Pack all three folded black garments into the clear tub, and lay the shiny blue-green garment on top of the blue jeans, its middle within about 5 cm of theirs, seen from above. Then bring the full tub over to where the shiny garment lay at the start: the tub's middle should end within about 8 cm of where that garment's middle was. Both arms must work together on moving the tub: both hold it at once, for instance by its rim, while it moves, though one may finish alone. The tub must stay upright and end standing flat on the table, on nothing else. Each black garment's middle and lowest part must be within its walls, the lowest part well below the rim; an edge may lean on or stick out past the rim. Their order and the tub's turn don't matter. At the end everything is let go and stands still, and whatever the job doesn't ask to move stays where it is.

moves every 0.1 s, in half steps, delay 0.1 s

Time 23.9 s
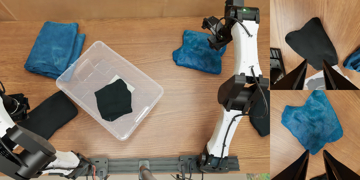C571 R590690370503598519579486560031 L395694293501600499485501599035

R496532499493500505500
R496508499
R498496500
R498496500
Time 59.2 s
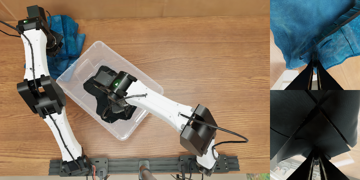C571 R491697302496600502592503539009 L414698368493597523545483587009

R515542495496500489520 L504550489485500493520
R515540497496500489520 L504550489485498493520
R515540497496500489514 L502550488485498495515
R515538497496500489500 L502552490487500494500
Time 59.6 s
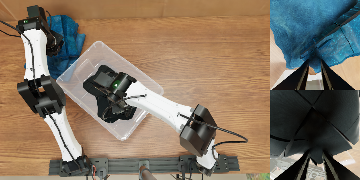C571 R491698301497600501592502539027 L414698368493597522545483588028

R513534498496500489500 L504546491487500494500
R510528500498500491500 L504546489487498495500
R508478501500500498500 L503500486496498497500
R506428501505500505500 L503454484506498501500
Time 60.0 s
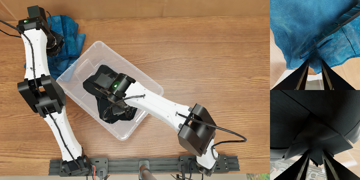C571 R492700301499600500592501539027 L414698367493597522545484588028

R499382504510500512500 L505410483516498503500
R485344514518500524500 L506370481523498506500
R483370515518500524500 L503380486523498506500
R488406510514500521500 L501406494520498504500
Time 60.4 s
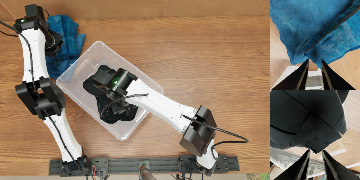C571 R493689300500600500592500540027 L415691365493597524546482587028

R495442505510500514500 L501442496512498502500
R497458504506500509500 L500460498508498501500
R497458504506500509500 L498460502510498502500
R497458504508500510500 L497460504512498502500
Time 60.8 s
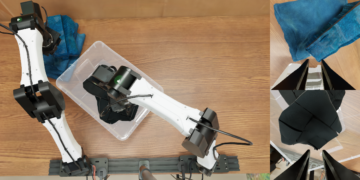C571 R492685301497600502592502540027 L415687364492596526546480587028

R497464506506500509500 L497462504512500502500
R500470502505500507500 L497464504510500502500
R500482502 L497470504508500501500
R500494500 L497484504
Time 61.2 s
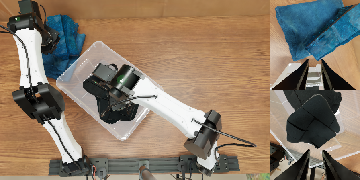C571 R492680301493600505592505540027 L415683364491595529546478586028

hold
hold
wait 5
R503502517501498504500 L519504520506502501500
R506504532501494508500 L537506539512504500500
